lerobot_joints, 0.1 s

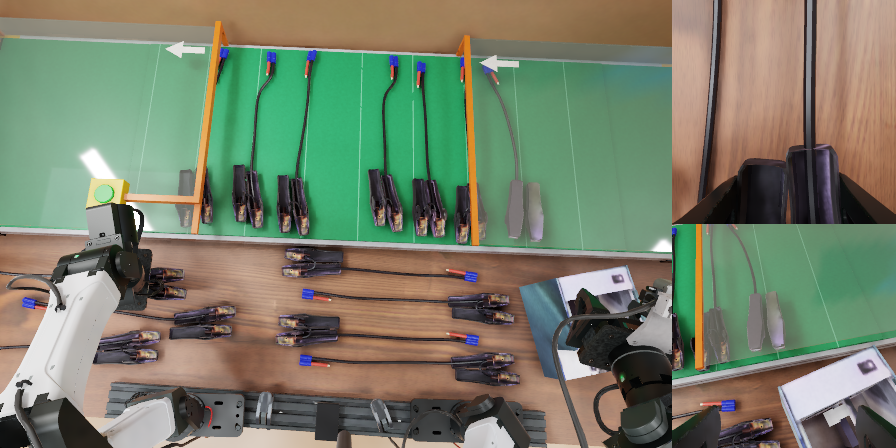R joints -56 47 61 -62 -32 -31, 193 -370 281, 75 -16 -64, -21 -98 0, 67. L joints 15 85 45 -45 -20 -75, 226 367 59, 0 34 -94, 100 2 1, 46. Camera 145 3 858, 25 -1 -97, 3 -100 2
{"right_j1.pos": -55.6, "right_j2.pos": 47.4, "right_j3.pos": 60.8, "right_j4.pos": -62.3, "right_j5.pos": -31.8, "right_j6.pos": -31.4, "right_grip.pos": 70, "left_j1.pos": 14.5, "left_j2.pos": 84.6, "left_j3.pos": 45.4, "left_j4.pos": -45.2, "left_j5.pos": -19.6, "left_j6.pos": -75.4, "left_grip.pos": 49}

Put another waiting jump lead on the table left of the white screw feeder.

{"right_j1.pos": -55.6, "right_j2.pos": 47.4, "right_j3.pos": 60.8, "right_j4.pos": -62.3, "right_j5.pos": -31.8, "right_j6.pos": -31.4, "right_grip.pos": 70, "left_j1.pos": 16.5, "left_j2.pos": 86.5, "left_j3.pos": 43.0, "left_j4.pos": -40.9, "left_j5.pos": -18.5, "left_j6.pos": -73.7, "left_grip.pos": 32}
